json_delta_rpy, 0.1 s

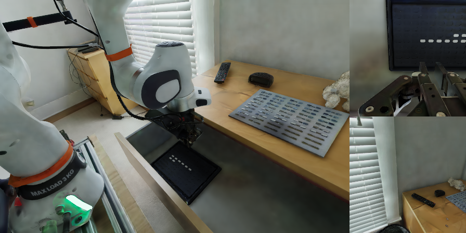R 362 -44 -46, 2 0 -100, -10 99 0, 18. Camera 121 -403 407, 40 69 -60, 79 -60 -16

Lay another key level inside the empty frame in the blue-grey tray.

{"arm": {"position": {"x": -0.7, "y": 1.1, "z": -11.4}}}
